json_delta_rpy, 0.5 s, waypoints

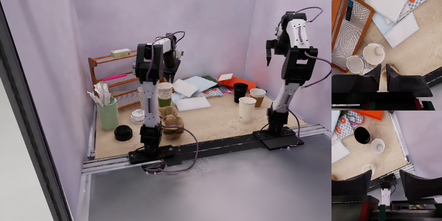R 193 -396 307, 50 -24 -83, -43 -90 0, 86. L 354 127 215, 50 -29 -82, -59 -80 -8, 14. Camera -779 419 675, 85 -20 -49, -23 -97 -1

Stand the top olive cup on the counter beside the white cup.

{"right": {"position": {"x": 0.0, "y": 0.0, "z": 0.1}}, "left": {"position": {"x": 28.6, "y": -14.5, "z": -30.4}, "rotation": {"roll": 0.0, "pitch": 0.6, "yaw": 0.1}, "grip": 0.18}}
